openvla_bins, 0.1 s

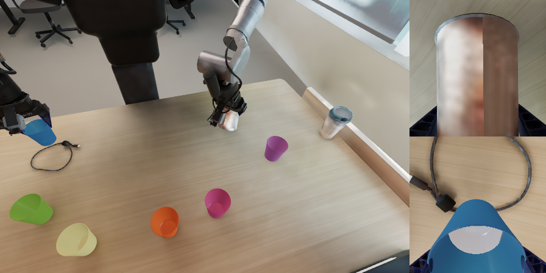R -611 -26 700, -2 64 77, -88 35 -32, 78. L 114 -105 809, 22 38 90, -84 -40 37, 68. Camera 645, 2 -64 -77

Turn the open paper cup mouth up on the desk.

125 123 132 127 129 128 186 122 131 126 118 123 131 162
